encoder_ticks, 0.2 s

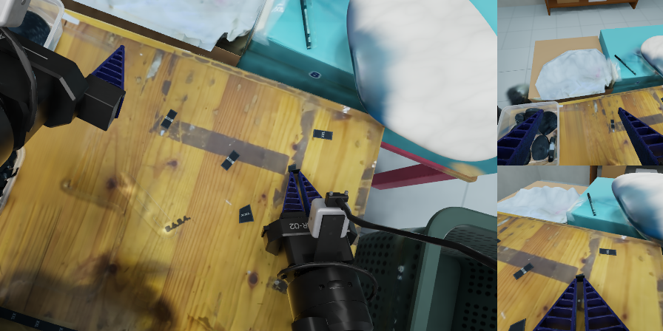R joints -3 -23 39 -94 32 23 -37, 402 -89 19, 83 31 -47, 35 -94 0, 11. L joints -7 8 7 -138 14 84 92, 432 216 237, 79 -13 -60, -15 -99 1, 103. Camera 281 89 704, 17 -15 -97, 28 -94 19
2015,1784,2487,975,2412,2305,1630,11,1965,2140,2125,478,2210,3008,3094,103

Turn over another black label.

2014,1785,2484,977,2414,2303,1631,10,1965,2140,2125,478,2210,3008,3094,103
